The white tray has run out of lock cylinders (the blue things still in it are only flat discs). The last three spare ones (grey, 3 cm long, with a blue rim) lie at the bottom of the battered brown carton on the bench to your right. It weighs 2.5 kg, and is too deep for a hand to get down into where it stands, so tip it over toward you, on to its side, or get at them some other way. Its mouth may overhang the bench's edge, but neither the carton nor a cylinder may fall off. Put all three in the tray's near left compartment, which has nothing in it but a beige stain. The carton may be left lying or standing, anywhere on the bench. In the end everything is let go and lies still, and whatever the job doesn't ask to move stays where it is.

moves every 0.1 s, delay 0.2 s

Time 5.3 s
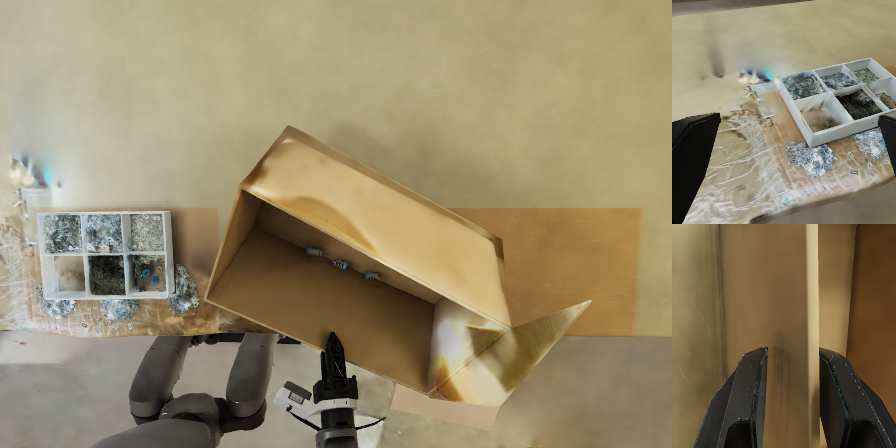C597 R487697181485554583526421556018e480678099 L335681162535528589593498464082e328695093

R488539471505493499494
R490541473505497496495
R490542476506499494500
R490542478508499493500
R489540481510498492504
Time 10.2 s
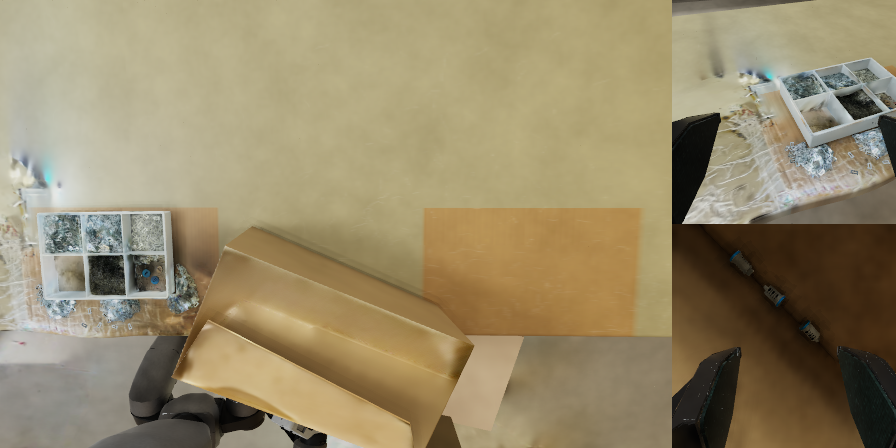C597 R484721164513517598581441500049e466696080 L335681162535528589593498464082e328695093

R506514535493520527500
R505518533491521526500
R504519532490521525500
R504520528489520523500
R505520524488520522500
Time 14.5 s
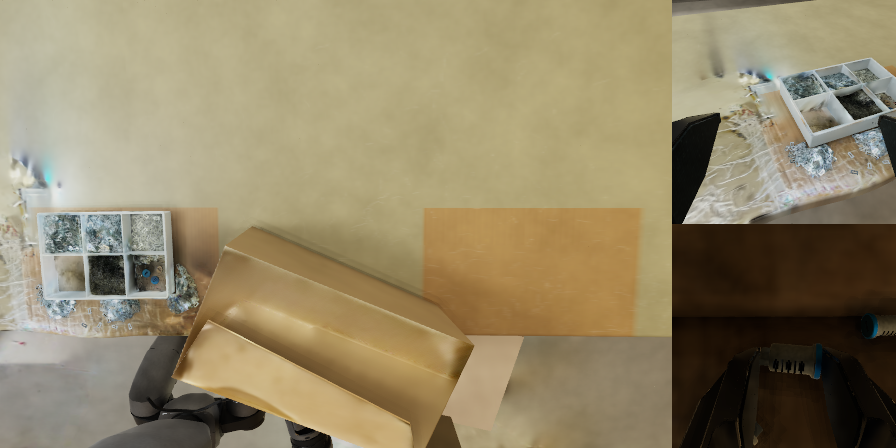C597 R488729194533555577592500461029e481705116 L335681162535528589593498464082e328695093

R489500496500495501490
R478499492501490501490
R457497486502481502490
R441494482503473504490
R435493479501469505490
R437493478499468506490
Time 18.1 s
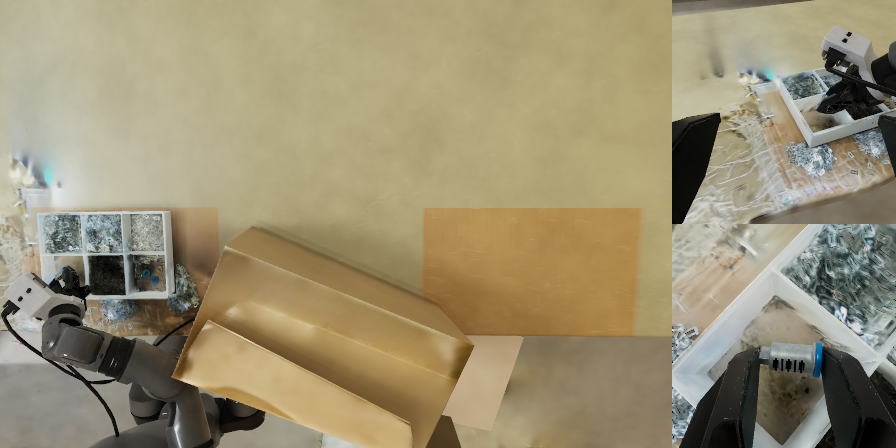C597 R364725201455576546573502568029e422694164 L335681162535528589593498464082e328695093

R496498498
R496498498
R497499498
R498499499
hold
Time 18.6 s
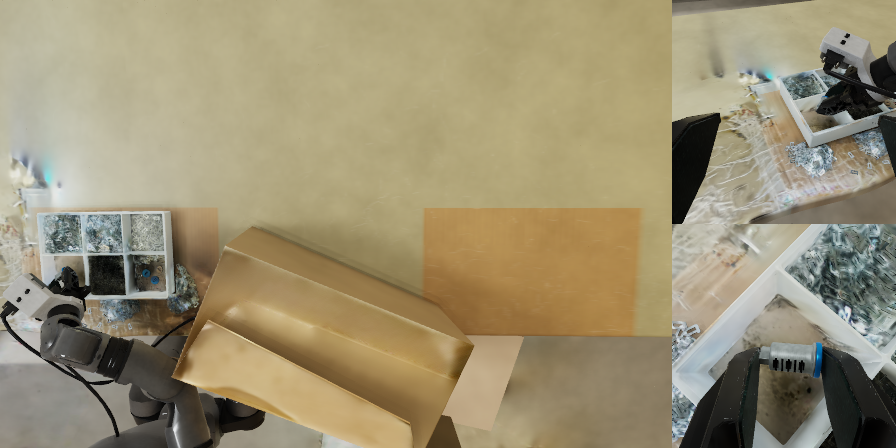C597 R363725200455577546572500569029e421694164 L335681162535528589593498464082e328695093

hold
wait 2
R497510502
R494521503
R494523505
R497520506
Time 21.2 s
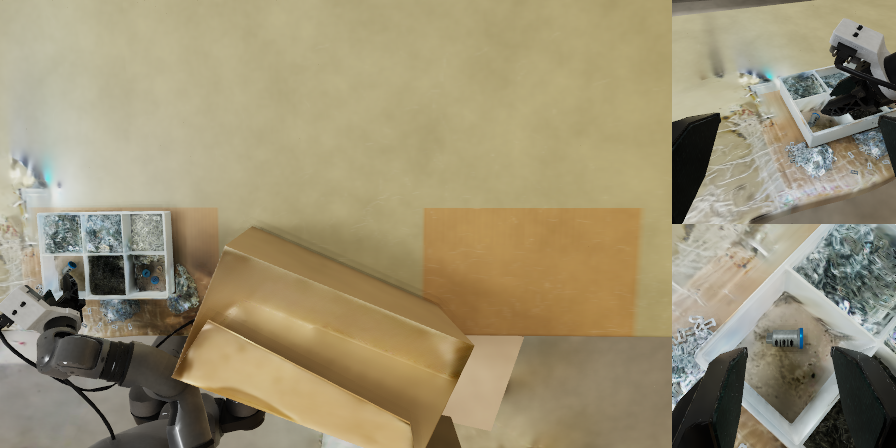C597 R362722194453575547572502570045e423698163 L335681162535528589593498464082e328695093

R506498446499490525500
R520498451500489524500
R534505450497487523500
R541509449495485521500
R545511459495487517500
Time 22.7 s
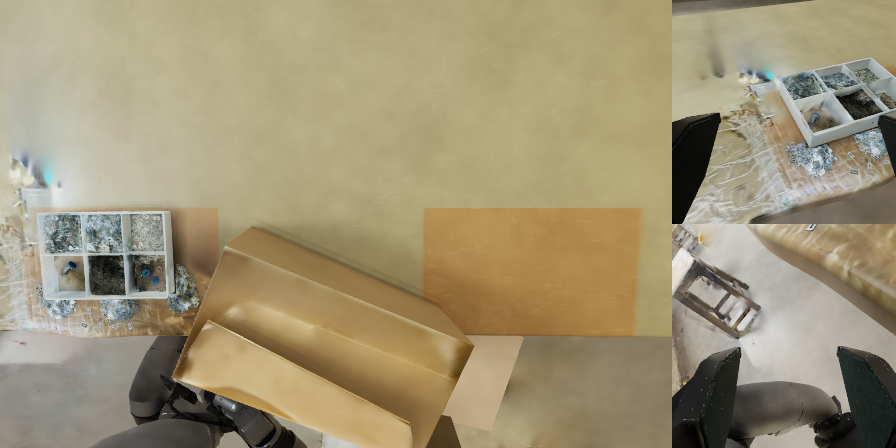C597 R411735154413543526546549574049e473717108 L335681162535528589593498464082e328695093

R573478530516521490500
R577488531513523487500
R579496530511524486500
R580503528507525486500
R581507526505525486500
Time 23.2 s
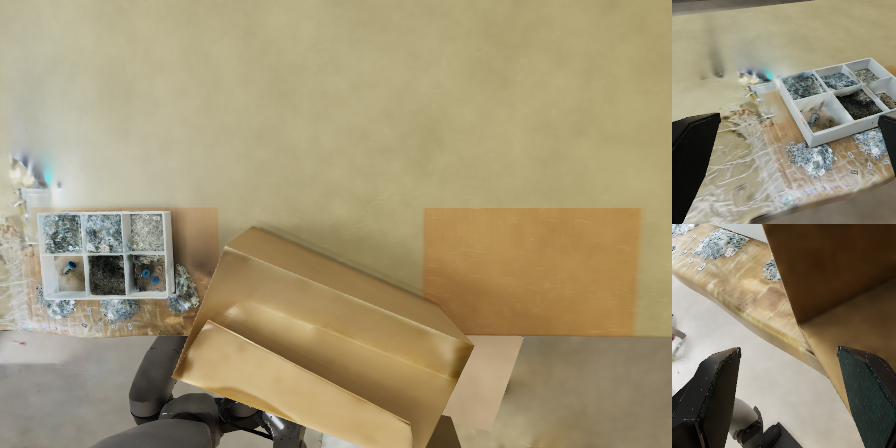C597 R441726166430544557570526567049e475706096 L335681162535528589593498464082e328695093

R579509522503524486500
R577508520502523487500
R560507513501518490500
R545505508500513493500
R525503502499508496500
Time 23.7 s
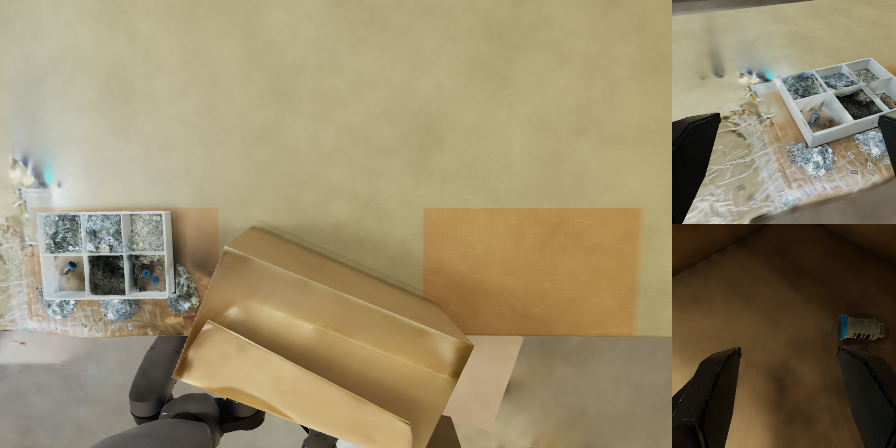C597 R471728177461549578591506542049e476707098 L335681162535528589593498464082e328695093

R514502499499504497500
R507502497
R506501497
R505502497
R505502497
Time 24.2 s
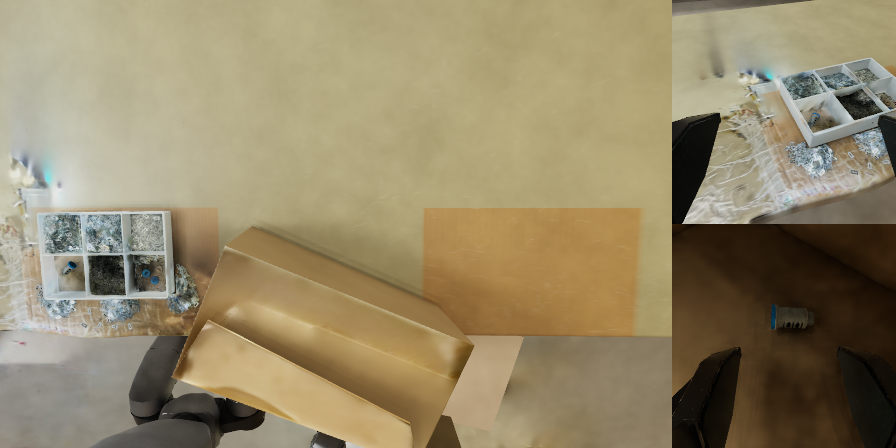C597 R479729178470549581594501535049e477707099 L335681162535528589593498464082e328695093

R504501498
R503500499
hold
hold
hold
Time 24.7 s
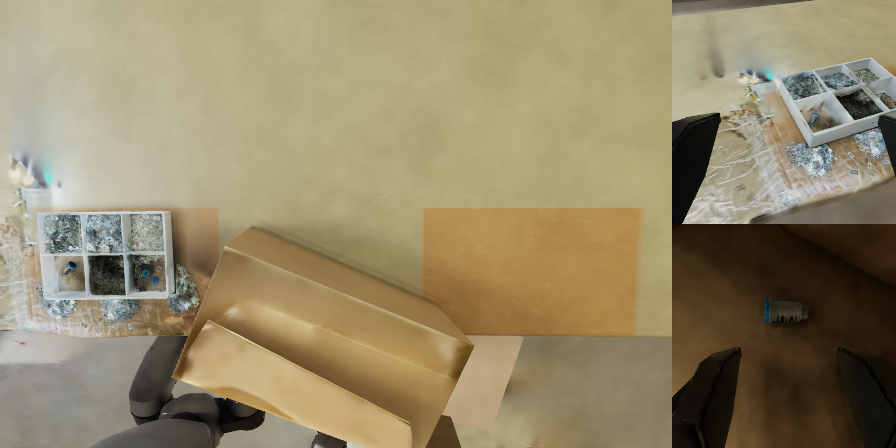C597 R480729178471550581594501533049e477707099 L335681162535528589593498464082e328695093

hold
R495506513
R491511526
R490513525
R493516517
R494516512
R495511510
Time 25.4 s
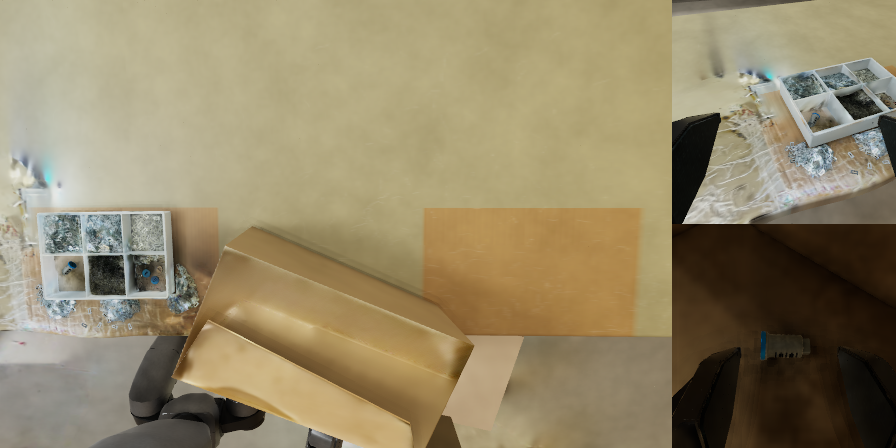C597 R478731185471549582594500534049e478708105 L335681162535528589593498464082e328695093

R497507505
R498503502500499501460
R498501502500499501460
R497501501500499501463
R497501501500499500472
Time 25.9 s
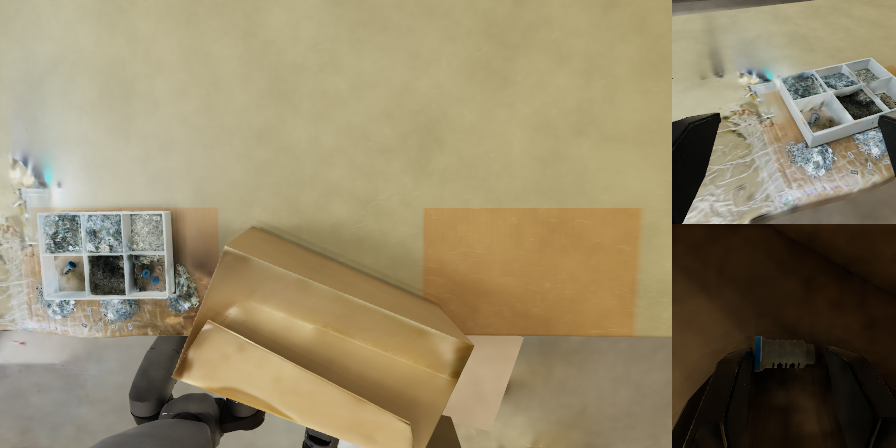C597 R477735188471551581594501533033e478710108 L335681162535528589593498464082e328695093

R497501501500499500472
R497501501500499500472
R503490484
R510480469
R509479474
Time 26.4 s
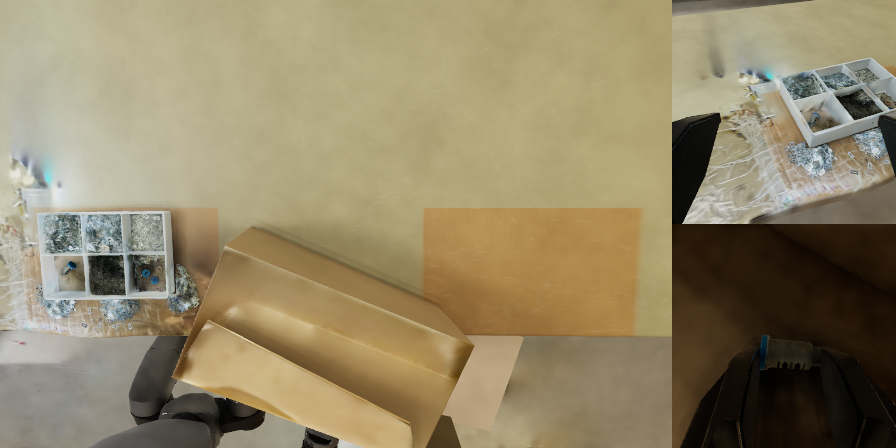C597 R477735188471551581594500534029e478710107 L335681162535528589593498464082e328695093

R504482493503500500490
R500489502503500500490
R500495501
R500496501
R501497501
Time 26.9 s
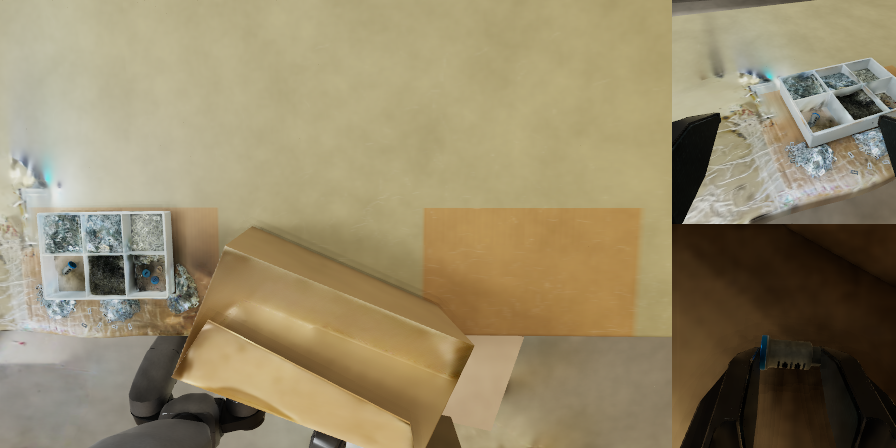C597 R479730180471552580594501533029e478706101 L335681162535528589593498464082e328695093

R501498501
hold
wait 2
R489499496500496502490
R478498491499492504490
R454495482498484507490
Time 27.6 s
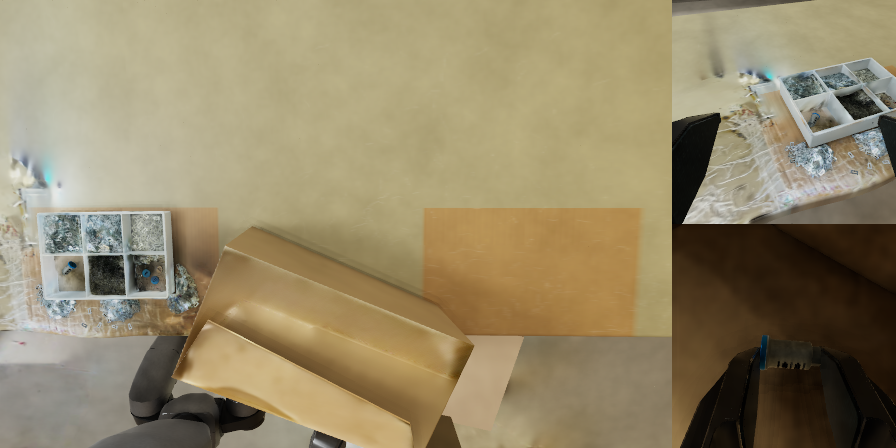C597 R479730180471551581594501534029e478706101 L335681162535528589593498464082e328695093

R438493475498478510490
R426493470496474513490
R424493468495473513490
R422495467493472514490
R422499465491472514490
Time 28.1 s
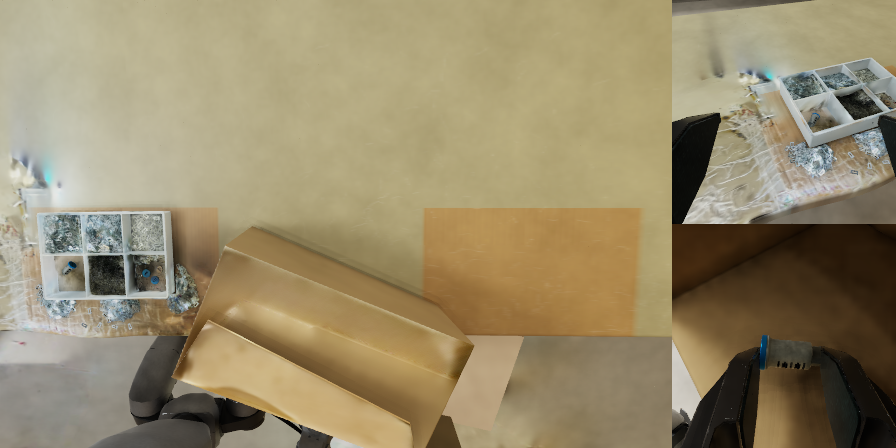C597 R458727172446549568582512557029e477705097 L335681162535528589593498464082e328695093

R422506466489473513490
R422511467487474512490
R423516470487477510490
R424518472487480508490
R423515478490483505490
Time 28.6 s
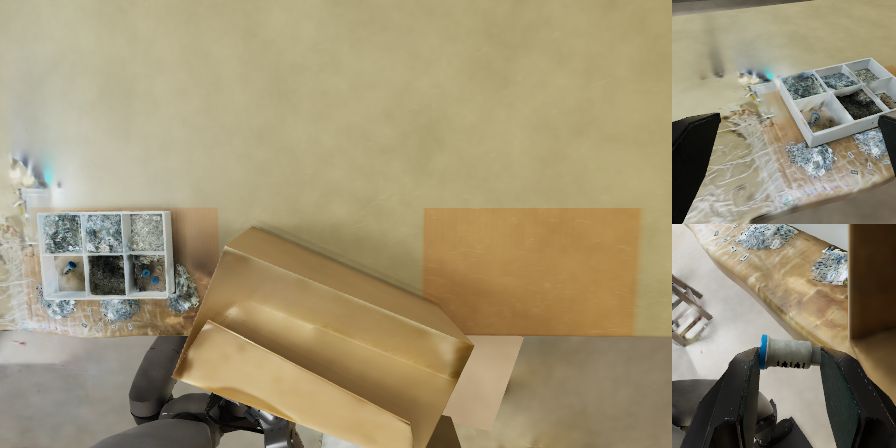C597 R423728160415542533548532582029e476710105 L335681162535528589593498464082e328695093

R421512482492484503490e474538560
R422504490497487500490e460536566
R425500495500490498490
R429494506504496495490
R433492514507500492490
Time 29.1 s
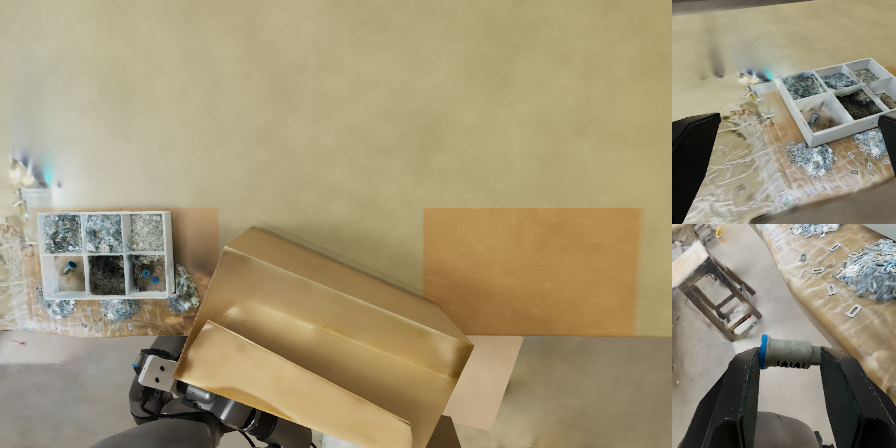C597 R392728159409536518531535588029e467722127 L335681162535528589593498464082e328695093

R440488527508505488490
R446488538508508486490
R457490546504512482490
R465492550502515480490
R479500549497516478490
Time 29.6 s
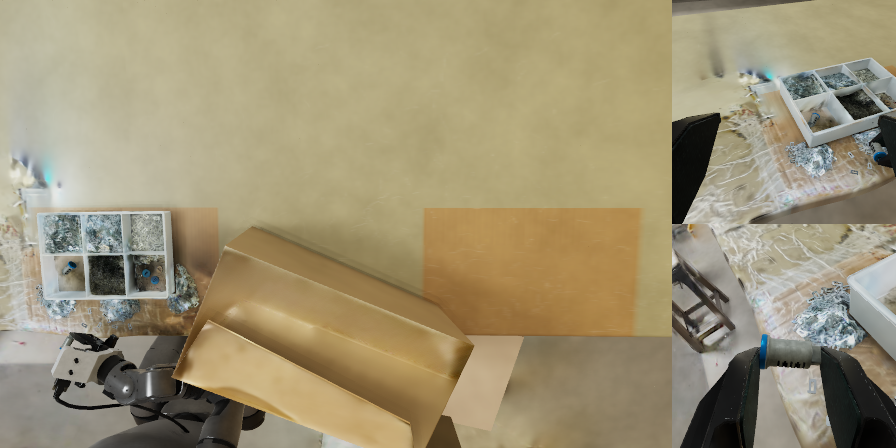C597 R363719174416545531542518589029e436719153 L335681162535528589593498464082e328695093

R491508548495517477490
R505517542492516475490
R512520538492515475490
R513523527493512480490
R511525519495508485490
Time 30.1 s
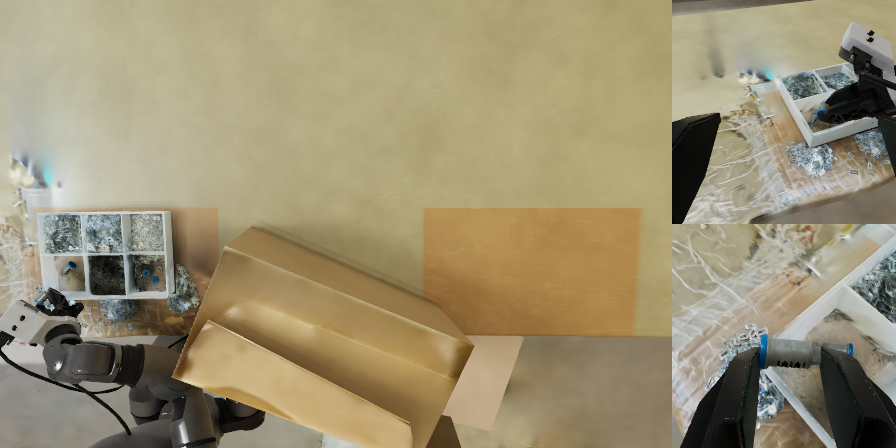C597 R359720193441569543564508576029e421703161 L335681162535528589593498464082e328695093

R503522509499503492490
R499517506502500495490
R495510502503498498490
R495506500503498498490
R495501499503498498490
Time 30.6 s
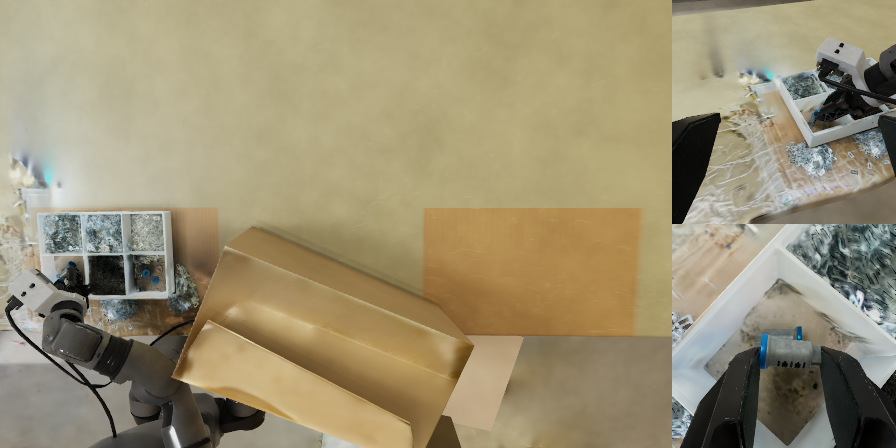C597 R364730200458580542573503568029e418697162 L335681162535528589593498464082e328695093

R496499499503498498490
R497498499503498498490
R497497499504498498490
R497497499504498498490
R497497499504497498490
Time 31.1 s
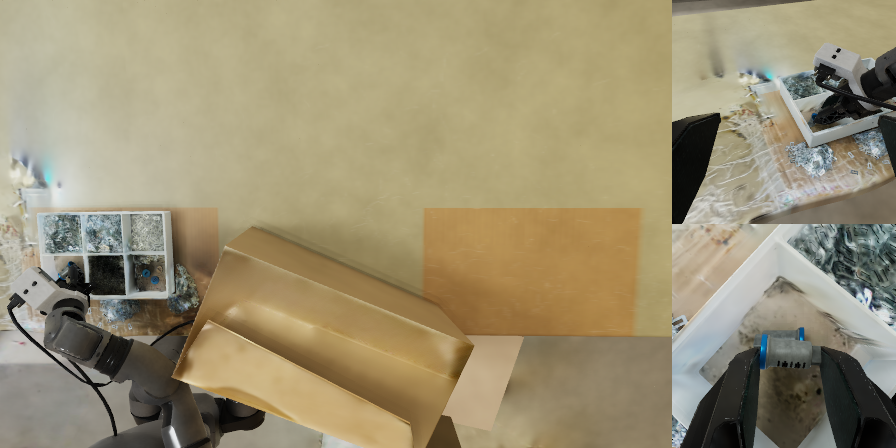C597 R363732200457580542573504568029e418697162 L335681162535528589593498464082e328695093

R497497499503498499490
R497497499
R498497500
R499498500
hold
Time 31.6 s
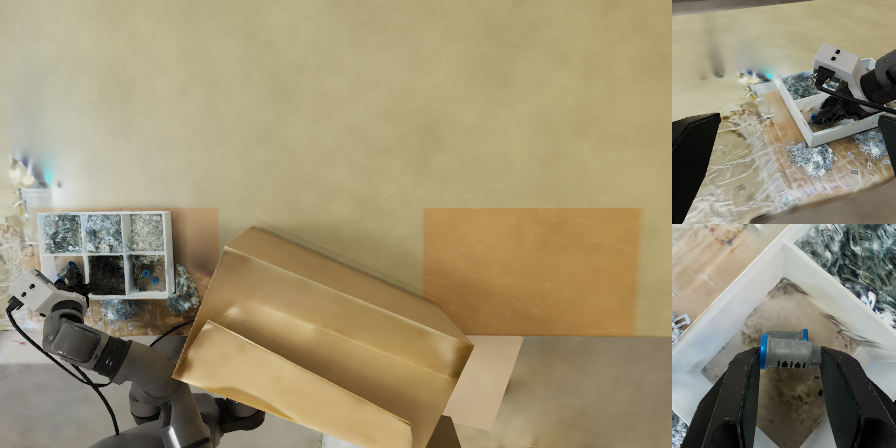C597 R362731200458580543572501569029e417697161 L335681162535528589593498464082e328695093

hold
hold
hold
R500500500499500500514
R500500500499500500511
R500501500499500500509
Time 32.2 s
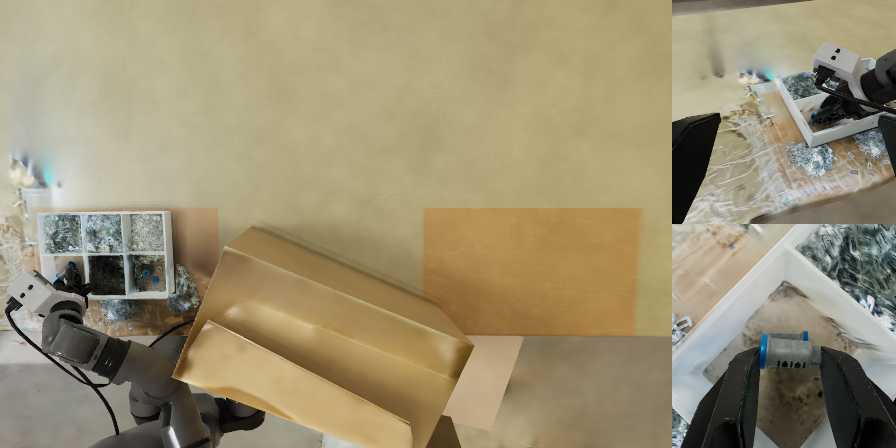C597 R362731200458579544572500569029e417697161 L335681162535528589593498464082e328695093

hold
hold
hold
R502493498
R503485497
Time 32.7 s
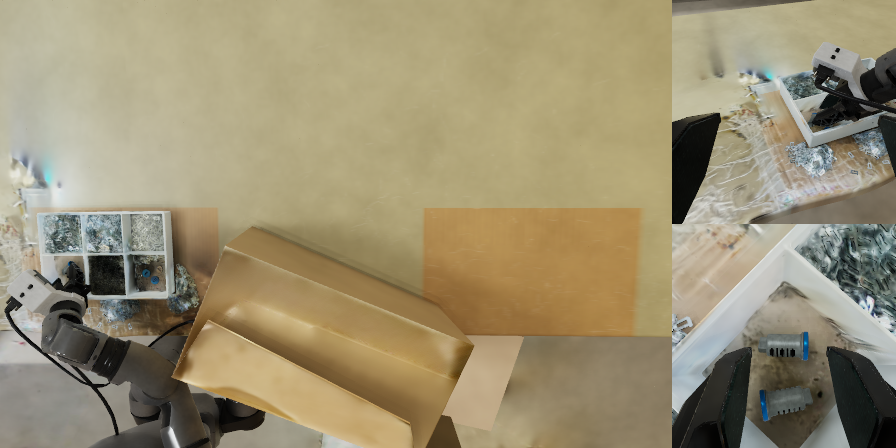C597 R362731200458579544572500569038e417697162 L335681162535528589593498464082e328695093

R504469490501499502500
R505457485501498504500
R500468475503494512511
R495486468504491517511
R495496461506490522507
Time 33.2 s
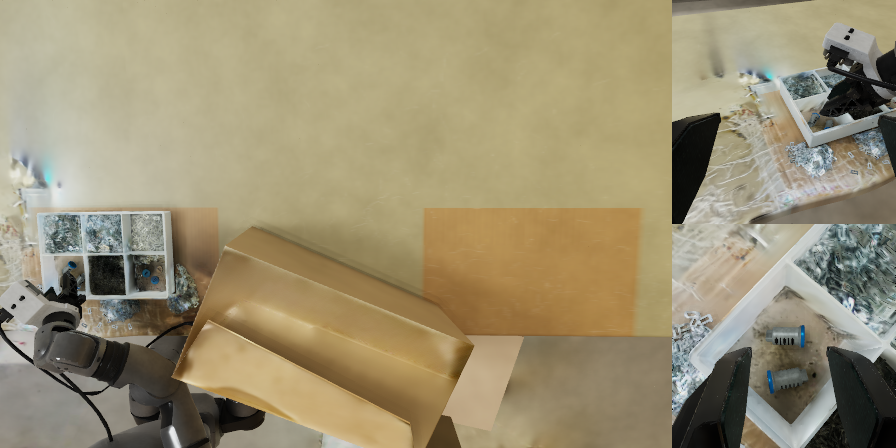C597 R364721196455578544572502570043e419700160 L335681162535528589593498464082e328695093

R498493459508490522500
R508496454507490522500e530545478
R517497452506489521500e537542474
R531502449501490520500
R539502445497489521500
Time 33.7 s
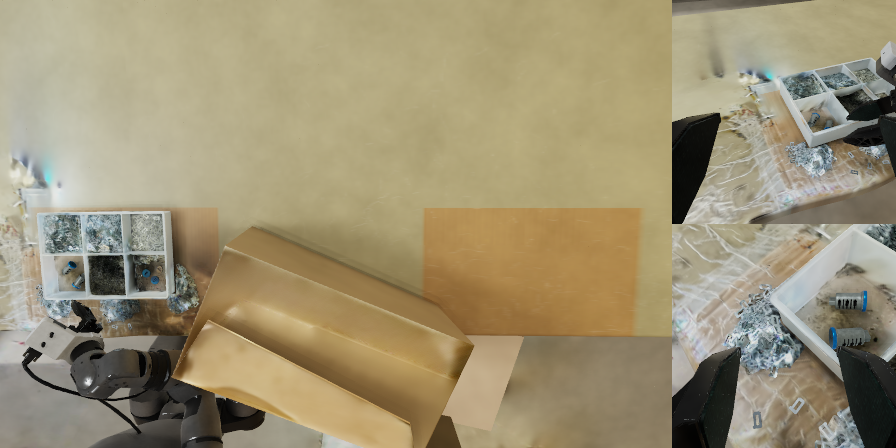C597 R367722182432559542562517577049e428718153 L335681162535528589593498464082e328695093

R553505454494493516500
R560506462492495512500e568509448
R564505470491499507500e570493448
R567504474491503504500
R566496484493508502500
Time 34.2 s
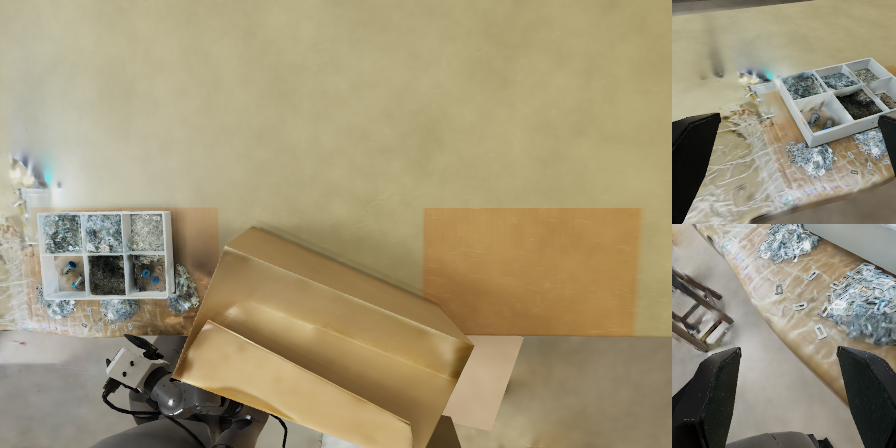C597 R389728163418547532551536578049e452729133 L335681162535528589593498464082e328695093

R569495493495512498500
R570491506499516495500e533463455
R572490514501519492500e526462461
R569490531507523489500
R564490542511526489500
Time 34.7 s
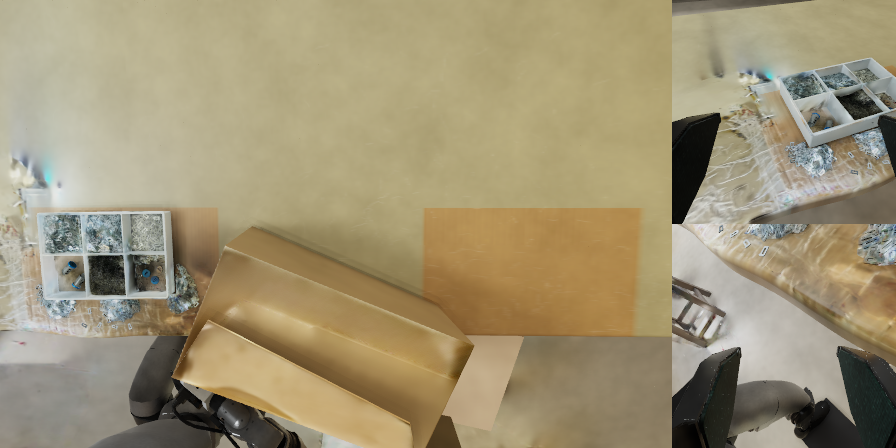C597 R420729159425553540564542564049e471720111 L335681162535528589593498464082e328695093

R560497544512527488500
R559502543511528487500
R562504538510529487500e498502498
R565505534509530487500e499501497
R572505525506531488500
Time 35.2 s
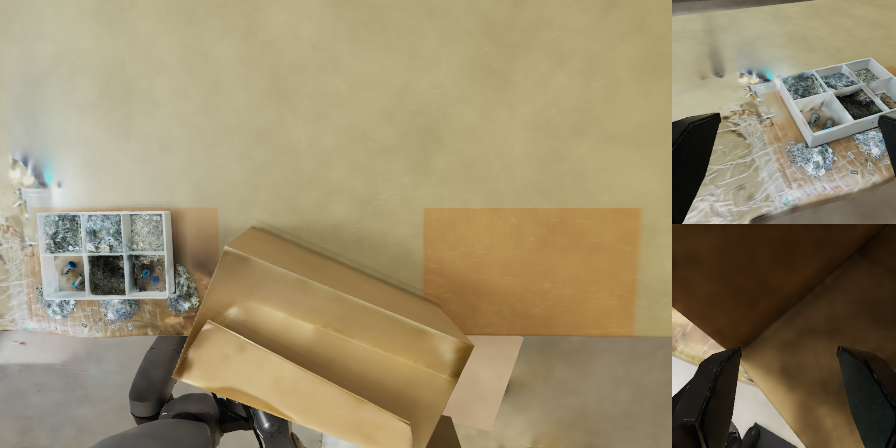C597 R445726176454554571589521541049e474715107 L335681162535528589593498464082e328695093

R577505520505531490500
R582505511502531492500
R586505506501531493500
R584505499500529495500
R581504496499528495500
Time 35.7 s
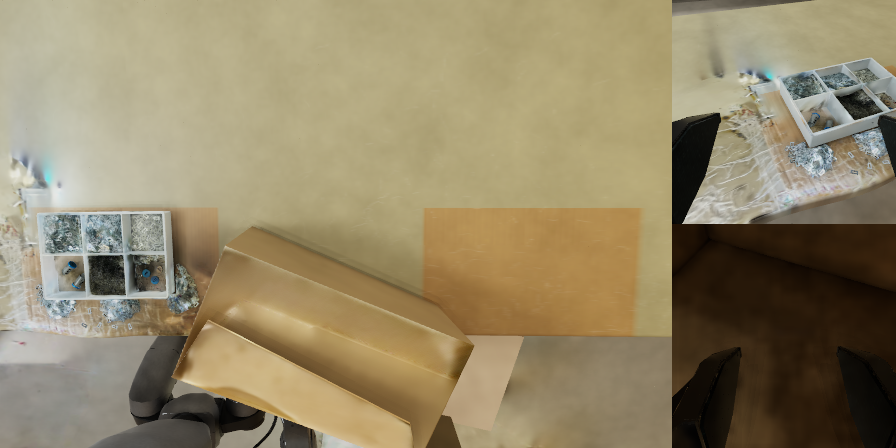C597 R474728186496551586600506501049e474716107 L335681162535528589593498464082e328695093

R563503494499521496500
R546501494498515497500
R526500494499509498500
R514498496499505498500
R508498496499502498500
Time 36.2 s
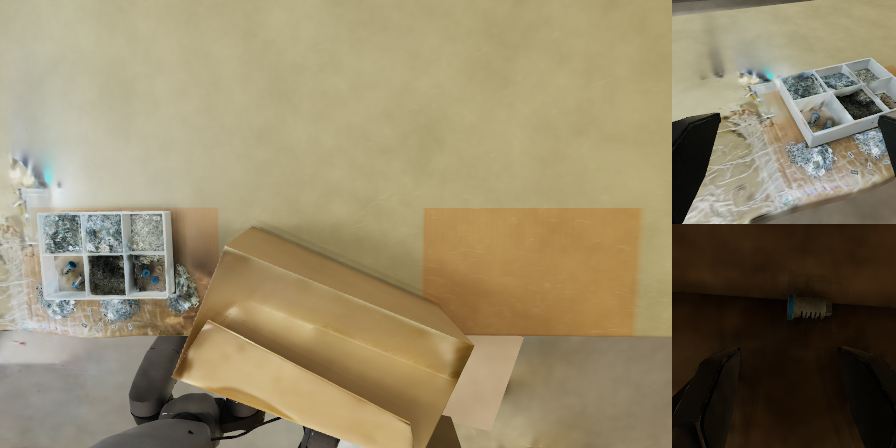C597 R500730185524551582596503471049e475715109 L335681162535528589593498464082e328695093

R506499496
R506499496
R505499496
R504499497
R503498499
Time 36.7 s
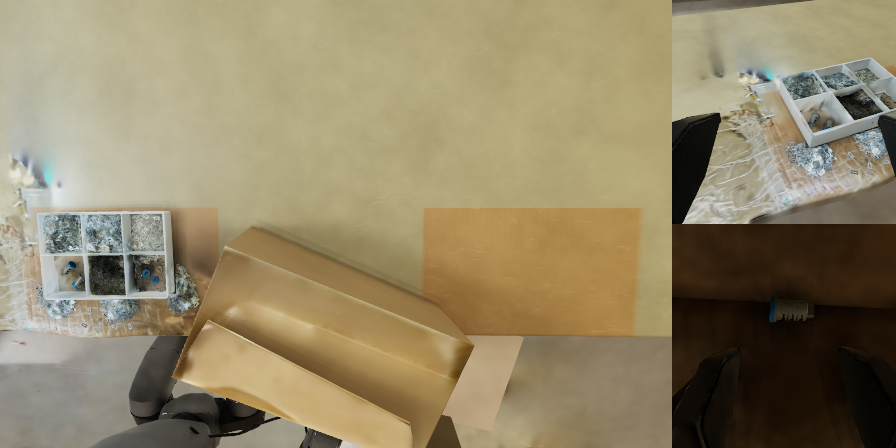C597 R502730185526552582595502469049e475715109 L335681162535528589593498464082e328695093

hold
hold
hold
hold
R504505513
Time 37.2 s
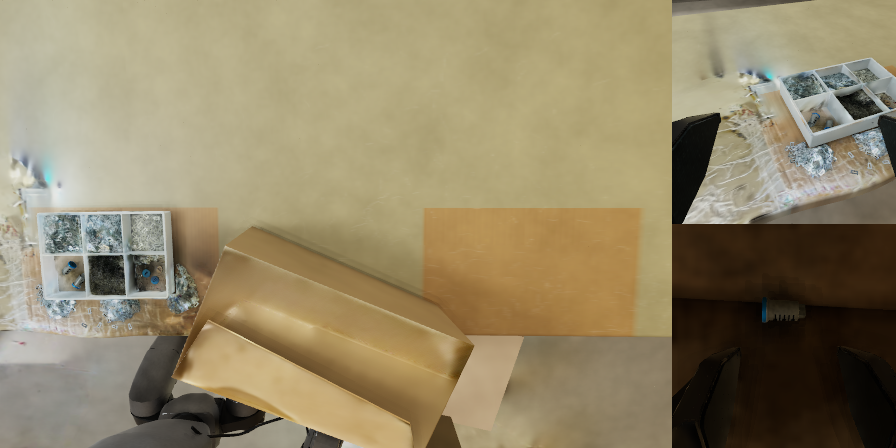C597 R503730184527552581595501468049e476714110 L335681162535528589593498464082e328695093

R507510527
R507511525
R506514517
R504514513
R502509511
R501506506
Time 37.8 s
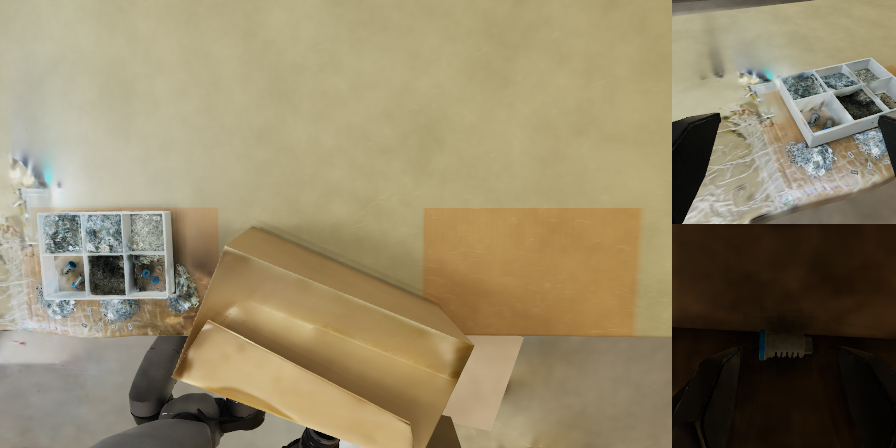C597 R505733192527551581595501468049e476714116 L335681162535528589593498464082e328695093

R500502503500499499460
R500502503500499500460
R495501504501498501463
R493500505501497501472
R493500505501498501472
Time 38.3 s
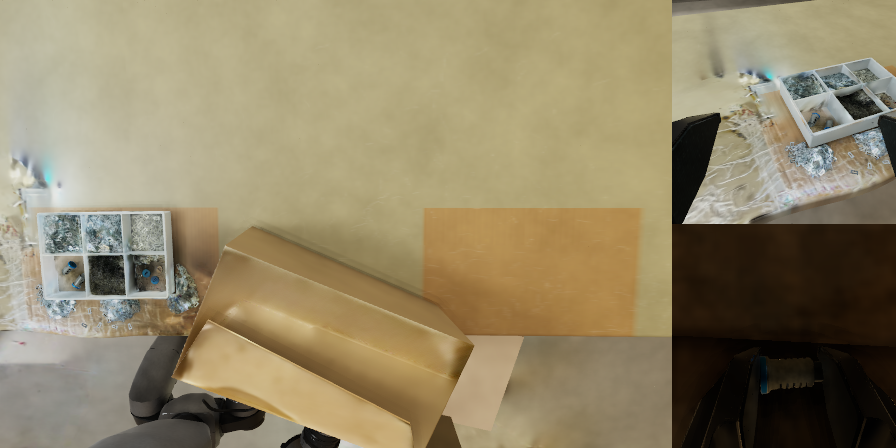C597 R508734193529552580594499466029e476714117 L335681162535528589593498464082e328695093

R493501505501498501472
R488490489
R483479473501498501490
R486479477
R491484492503498501490
R495494501
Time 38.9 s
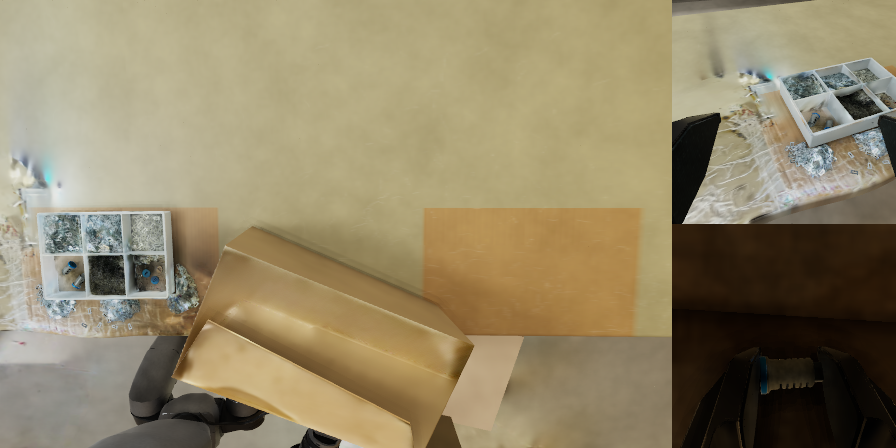C597 R505732188528553580595499468029e476714113 L335681162535528589593498464082e328695093

R497499501
R497500501
R497500501
R497500501
R498500501
hold
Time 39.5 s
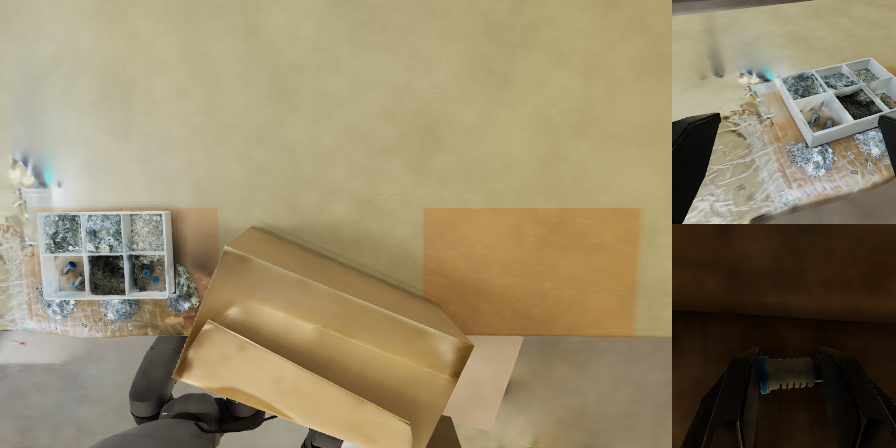C597 R504729187527551581595500468029e476714111 L335681162535528589593498464082e328695093

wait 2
R489500498501496501490
R477500496502492502490
R453497492505482504490
R435494490508475506490
R424491487508471507490
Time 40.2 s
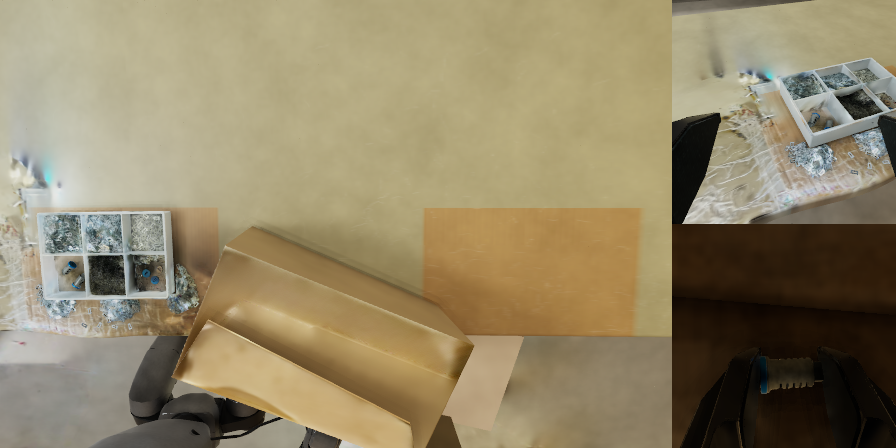C597 R498730186521551583597502475029e475714108 L335681162535528589593498464082e328695093

R420488486508470508490
R421489482505469511490
R422492478502470513490
R427495475498470515490
R431496473495471516490
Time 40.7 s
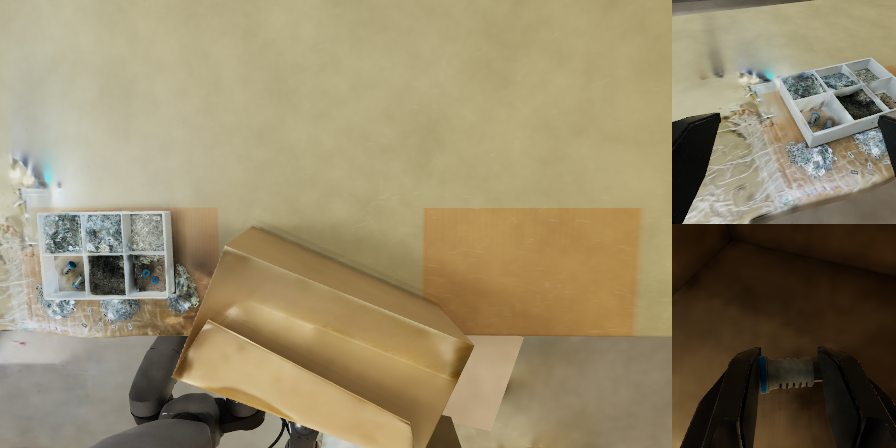C597 R467727179479543588597516516029e471715098 L335681162535528589593498464082e328695093

R437498470490472517490
R439498469487473516490
R437501466484474515490
R434504464482474514490
R429508465485476511490
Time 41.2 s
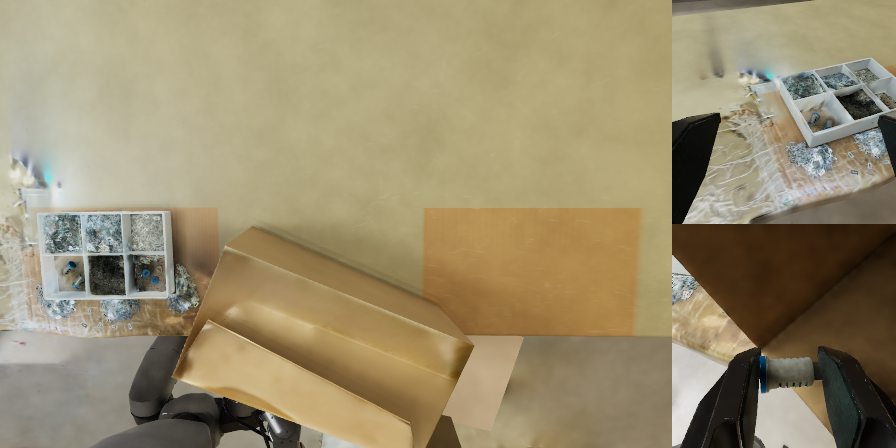C597 R439725168437541566578538550029e472714098 L335681162535528589593498464082e328695093

R426511468488477508490
R427510478493482505490
R430509486496485503490
R431504497500489500490
R430500506502491498490
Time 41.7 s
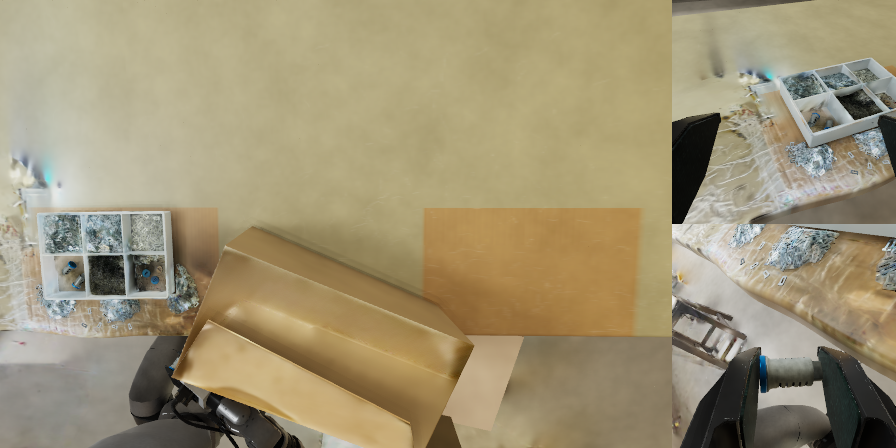C597 R410726160416540538555552566029e471719111 L335681162535528589593498464082e328695093

R430495514504495494490
R430494518505497492490
R434494525505500486490
R439495534506503482490
R451500540504506478490
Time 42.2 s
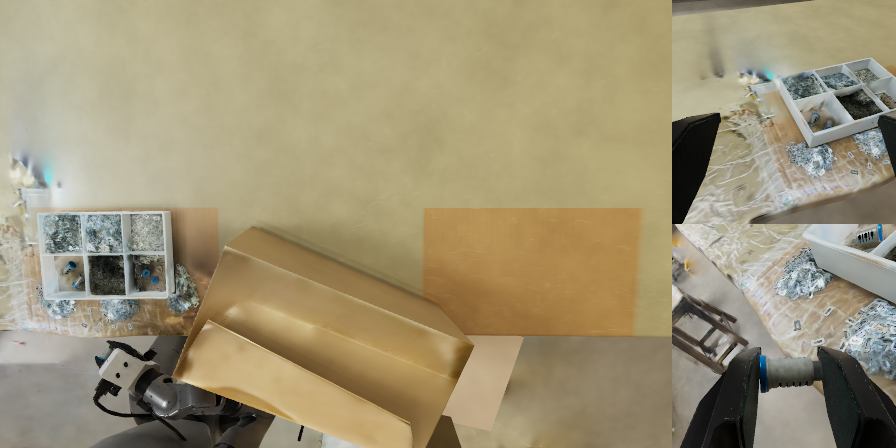C597 R379720167415539535550540577029e451725141 L335681162535528589593498464082e328695093

R461504542501507476490
R476510544499508475490
R485514543497507475490
R499519541496507475490e473461510
R507520540495506475490e475460506
